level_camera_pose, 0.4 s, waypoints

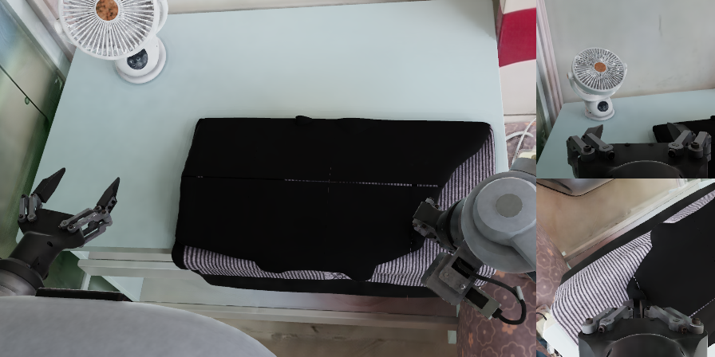R 76 821 350, -22 90 38, -77 -40 49, 9. L -385 695 418, 27 26 93, 96 -1 -27, 90. Camera 891, -16 86 48, 98 18 0
R519705338478590538423460549009 L404674354527526593596499473090

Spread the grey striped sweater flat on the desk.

R519691340483587546422460547000
